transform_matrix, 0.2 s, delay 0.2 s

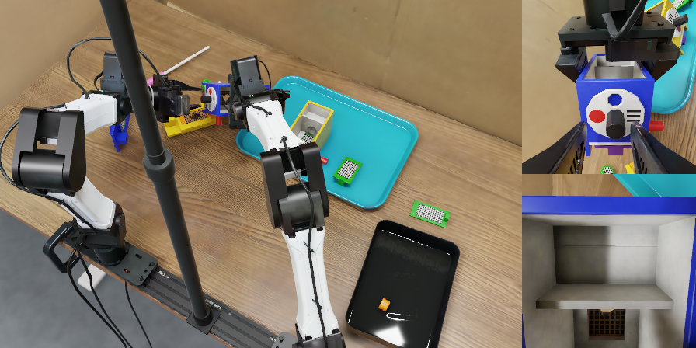R 435 198 145, 49 56 -67, -61 -33 -72, 70. L 354 256 196, 74 -59 -33, -60 -33 -73, 34. Camera -259 -285 1067, 48 29 -83, 51 -86 -1
right matrix: 0.621 -0.614 0.487 0.435 -0.762 -0.327 0.559 0.198 -0.184 -0.718 -0.671 0.145; gripper: 0.070
left matrix: -0.324 -0.596 0.735 0.354 -0.736 -0.329 -0.591 0.256 0.594 -0.733 -0.332 0.196; gripper: 0.034

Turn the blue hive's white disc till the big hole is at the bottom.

right gripper: 0.028
left matrix: -0.292 -0.617 0.731 0.367 -0.749 -0.327 -0.576 0.250 0.595 -0.716 -0.366 0.178
